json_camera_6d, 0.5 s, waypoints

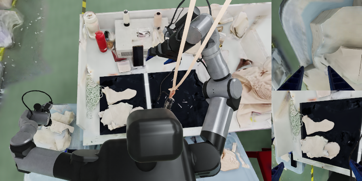R 99 -142 924, -47 23 85, 88 9 46, 103. L -601 201 1255, -27 18 94, 88 44 17, 40. Camera 1214, -2 -40 -92
{"right": {"position": [0.099, -0.142, 0.924], "rotation": [-0.028, -0.969, 0.244, 0.881, 0.091, 0.464], "gripper": 0.103}, "left": {"position": [-0.601, 0.201, 1.255], "rotation": [0.387, -0.878, 0.282, 0.881, 0.442, 0.169], "gripper": 0.040}}

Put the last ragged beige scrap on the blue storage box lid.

{"right": {"position": [0.099, -0.142, 0.924], "rotation": [-0.027, -0.970, 0.243, 0.881, 0.091, 0.464], "gripper": 0.103}, "left": {"position": [-0.553, 0.126, 1.115], "rotation": [0.249, -0.930, 0.269, 0.936, 0.303, 0.180], "gripper": 0.040}}
